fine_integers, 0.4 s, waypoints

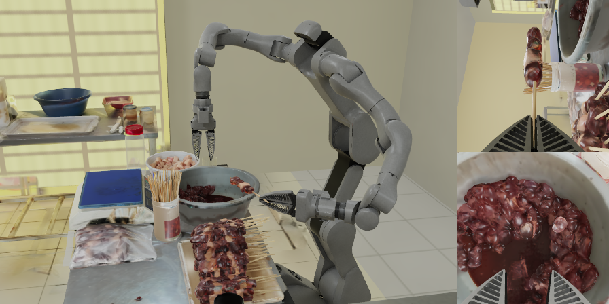R 459 -25 228, 5 19 -98, 97 -26 0, 45. L 384 404 225, 77 -64 -1, -1 1 -100, 2. Camera 968 1692 905, -32 -88 -34, -94 34 0
45856,-2542,22819,-23871,-18358,-2327,4462,38402,40393,22481,-7973,17088,-16957,229

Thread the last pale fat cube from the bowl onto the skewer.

46634,-7771,22707,-25031,-16895,-2385,4560,38406,40409,22493,-7968,17086,-16963,0
